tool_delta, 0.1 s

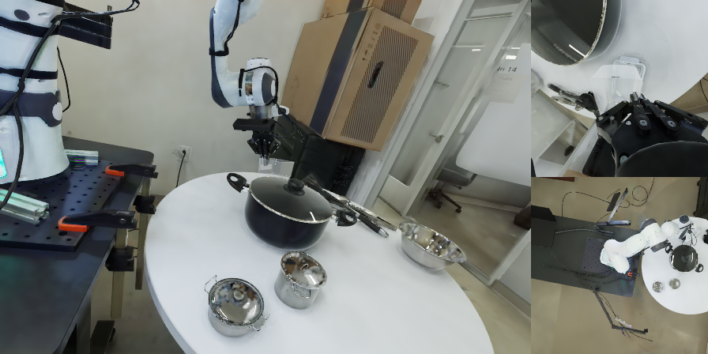R 87 303 900, 33 94 4, -86 28 43, 3. Camera 411, 11 37 92, 96 -28 0

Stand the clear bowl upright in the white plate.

R492504510495498508498
